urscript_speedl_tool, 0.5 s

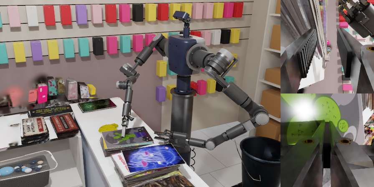R -106 835 1535, -12 76 -64, -13 -65 -75, 0. L 104 843 1538, -92 2 40, -2 -100 1, 26. Camera 922, 0 34 94, 100 0 0

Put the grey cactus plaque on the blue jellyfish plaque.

speedl(in_tool([0.054, -0.025, -0.018, 0.01, 0.00, 0.00]), a=5) # right
rq_move(253) # right
speedl(in_tool([0.006, 0.001, 0.009, 0.00, 0.00, 0.00]), a=5) # left
rq_move(166) # left
